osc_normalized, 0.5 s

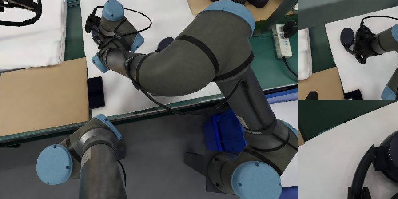R 583 319 43, 13 46 -88, 98 -19 4, 10. L 381 353 483, 49 -2 -87, -1 -100 2, 88. Camera 78 -5 799, 27 6 -96, 8 -100 -4

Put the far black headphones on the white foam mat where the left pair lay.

[0.001, 0.003, -0.032, -0.004, 0.001, 0.000, 0.99, 0.000, 0.000, 0.000, 0.000, 0.000, 0.000, -1.00]
